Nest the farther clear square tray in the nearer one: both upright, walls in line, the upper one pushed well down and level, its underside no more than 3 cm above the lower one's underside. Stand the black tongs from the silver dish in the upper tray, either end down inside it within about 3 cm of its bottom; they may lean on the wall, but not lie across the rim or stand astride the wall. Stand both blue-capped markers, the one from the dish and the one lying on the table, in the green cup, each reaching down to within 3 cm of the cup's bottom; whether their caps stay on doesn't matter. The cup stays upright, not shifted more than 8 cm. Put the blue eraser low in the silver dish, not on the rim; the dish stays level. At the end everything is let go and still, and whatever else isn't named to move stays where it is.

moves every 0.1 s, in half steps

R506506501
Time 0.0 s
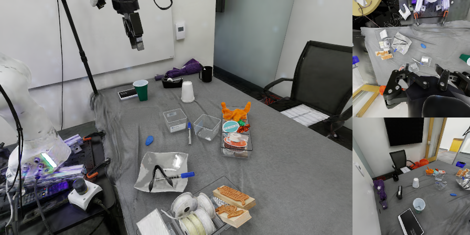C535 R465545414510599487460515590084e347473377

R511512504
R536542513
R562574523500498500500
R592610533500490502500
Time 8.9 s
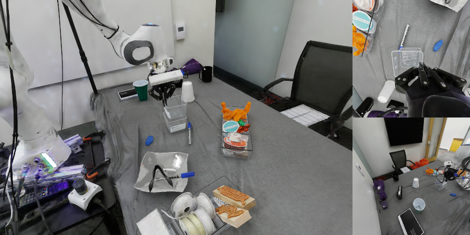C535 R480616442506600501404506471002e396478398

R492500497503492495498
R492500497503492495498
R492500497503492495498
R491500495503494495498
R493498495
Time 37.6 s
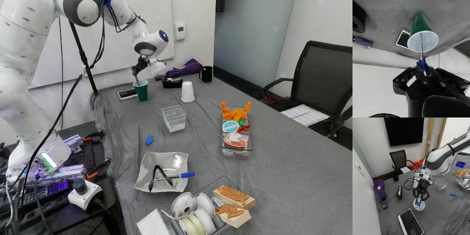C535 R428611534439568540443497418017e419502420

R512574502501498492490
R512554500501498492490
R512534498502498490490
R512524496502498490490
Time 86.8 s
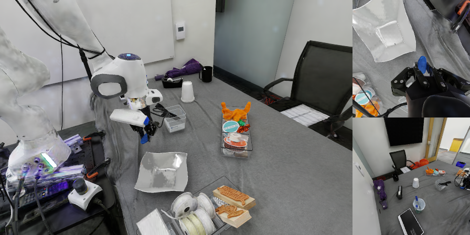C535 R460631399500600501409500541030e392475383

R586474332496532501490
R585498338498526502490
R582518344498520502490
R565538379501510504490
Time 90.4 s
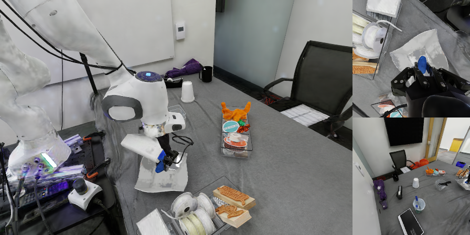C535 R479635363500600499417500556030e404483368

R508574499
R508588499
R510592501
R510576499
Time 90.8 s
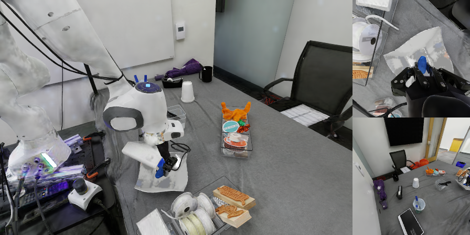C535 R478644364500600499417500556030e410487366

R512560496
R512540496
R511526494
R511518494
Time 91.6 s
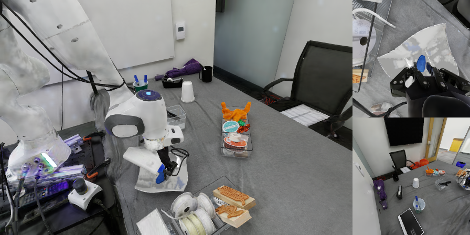C535 R477648364500600500417500556040e413490364

R511514494500500500513
R510512497
R506510499
R504504501
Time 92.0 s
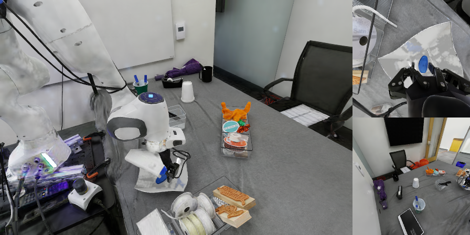C535 R479650363500600500417500556049e415491364

R500500500
R500498500
R498496500
R498496500
R498496500
R498496500
R498496500
R498496500
R498496500
R498496498
R498496498
R498496498
R498496498
R496498501
R496498501
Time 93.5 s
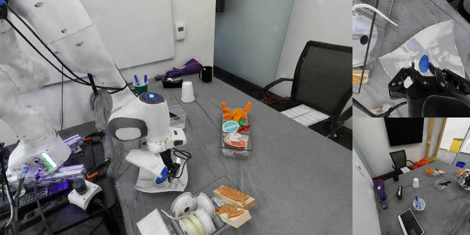C535 R479650363500600500417500556049e415492364

R494500501
R494500501
R494500501
R496500501
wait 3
R500484500
R500468500
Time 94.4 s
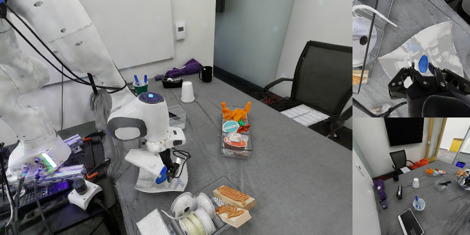C535 R479650363500600499417500556049e414491364

R500426500
R496388503
R492358501
R488342500
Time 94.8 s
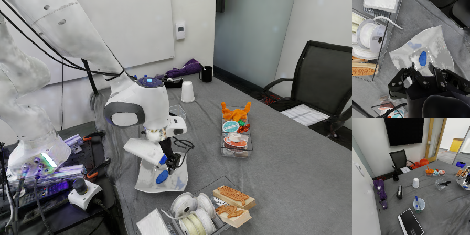C535 R481639363502600499418502557049e407485366

R482366501
R478396503
R479442505505496503500
R481476507507496503500
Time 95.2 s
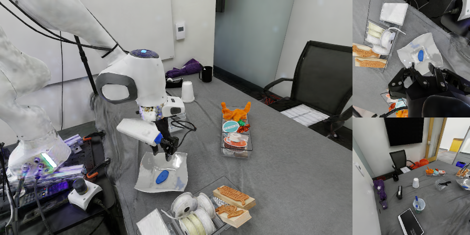C535 R480620362502600497418504558049e394477375

R485496508507496505500
R489504508507496505500
R495504509509496505500
R497502508509496505500
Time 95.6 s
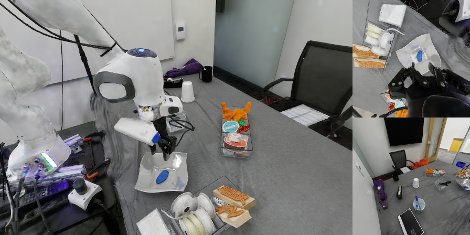C535 R479620362501600498418502558049e392476376

R499502506507496503500
R503502504
R507500503
R507500503
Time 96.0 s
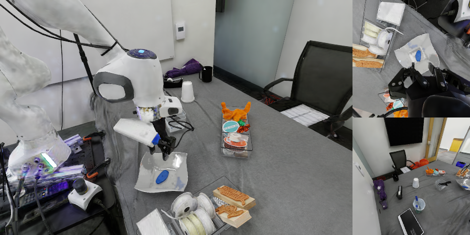C535 R478620363500600500417501556049e392476375

R506500501
R506502501
R504502499
R504504499
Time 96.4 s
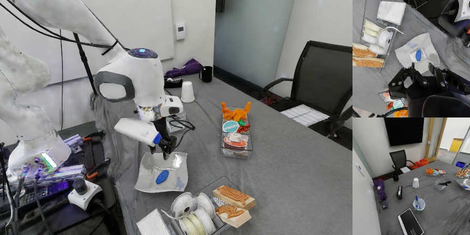C535 R478620363500600500417500556049e392476375

R502504500
hold
hold
hold
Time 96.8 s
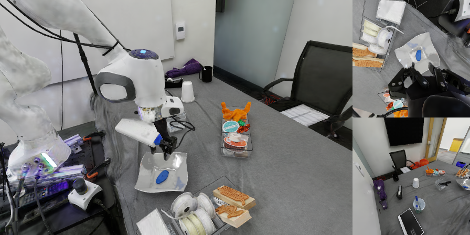C535 R479620363500600500417500556049e393476375

hold
hold
hold
hold
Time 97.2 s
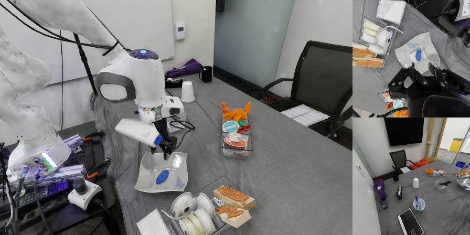C535 R479620363500600500417500556049e393476375

hold
hold
hold
hold
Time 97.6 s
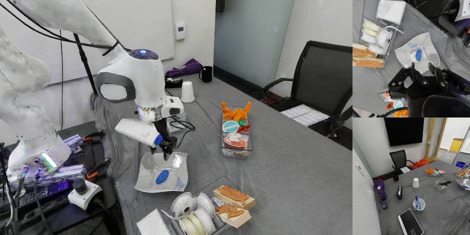C535 R479620363500600500417500556049e393476375

hold
hold
hold
hold
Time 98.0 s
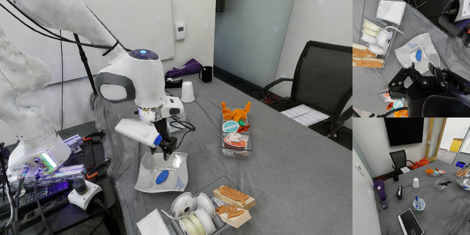C535 R479620363500600500417500556049e393476375

done
